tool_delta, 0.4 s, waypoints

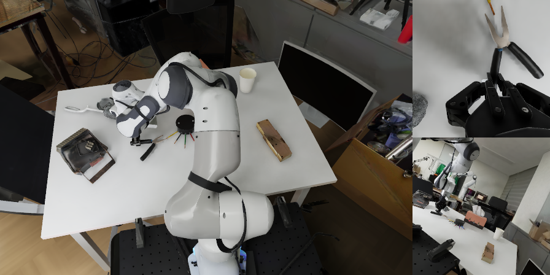R -306 1115 836, -1 100 1, 18 1 -98, 19. Camera 1146, 0 79 61, 100 0 0

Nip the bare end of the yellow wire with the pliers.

R504506504498500493481
